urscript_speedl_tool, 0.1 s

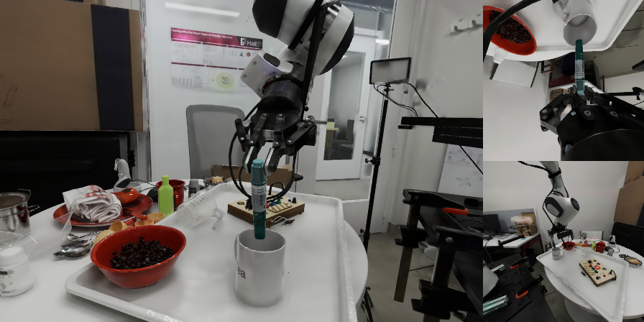R 27 72 349, -30 62 -72, 92 0 -39, 21. Camera 307, 1 19 98, 100 -3 0

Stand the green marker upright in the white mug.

speedl(in_tool([0.152, 0.000, 0.074, 0.00, 0.00, 0.00]), a=5)
rq_move(254)
